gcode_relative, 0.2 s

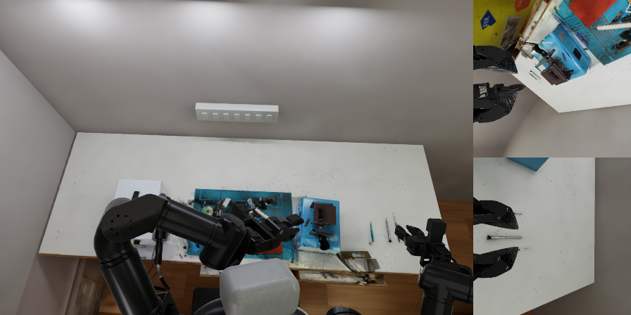R 392 -600 137, 66 -2 -75, -1 -100 2, 31. L 328 -156 336, 34 -70 -63, 65 -31 70, 29. Camera 65 32 1353, 45 3 -90, 5 -100 -1

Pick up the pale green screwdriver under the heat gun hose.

T1 G91 G1 X0.2 Y-0.2 Z0.3 A0.0 B0.0 C0.0 S32.4
T2 G91 G1 X1.8 Y3.3 Z-1.1 A-1.0 B1.8 C1.9 S29.1
